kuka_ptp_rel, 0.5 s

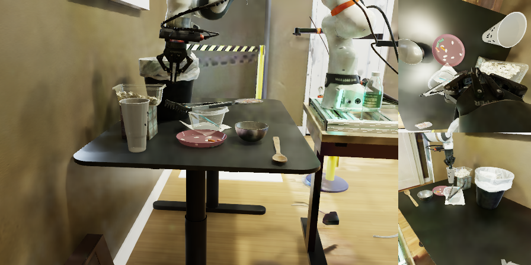R joints 24 31 1 -97 -5 132 104, 637 287 227, 10 -1 -99, 97 24 10, 10. Camera 328 1552 388, 16 -95 -27, -99 -17 0

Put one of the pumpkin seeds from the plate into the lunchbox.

PTP_REL {A1 -2.64, A2 8.21, A3 0.04, A4 12.62, A5 0.32, A6 -2.69, A7 -3.46}
GRIP(0.0)
